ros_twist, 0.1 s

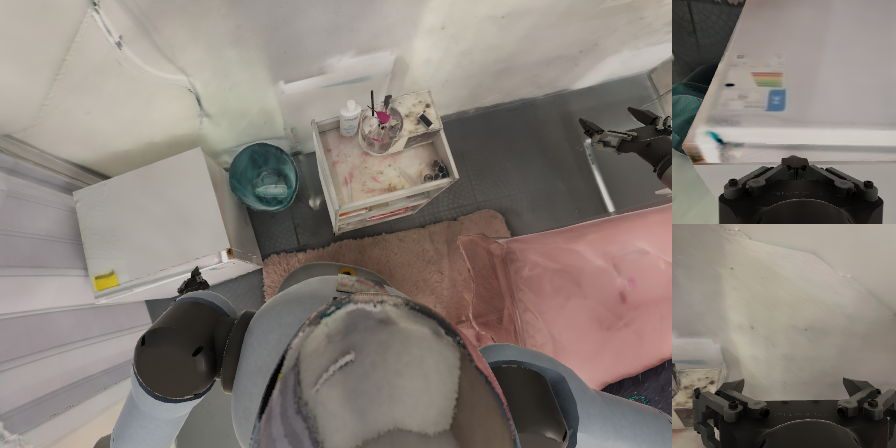R 540 -450 1028, 76 32 -57, 39 -92 1, 103. L 66 498 542, 58 34 -74, -50 86 0, 0. Camera 113 36 1684, 16 3 -99, 17 -98 0

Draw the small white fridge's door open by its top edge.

right_twist: {linear: {x: 0.000, y: 0.000, z: 0.000}, angular: {x: 0.00, y: 0.00, z: 0.00}}
right_gripper: {position: 0.103}
left_twist: {linear: {x: -0.007, y: 0.000, z: -0.005}, angular: {x: 0.00, y: 0.00, z: 0.00}}
left_gripper: {position: 0.000}
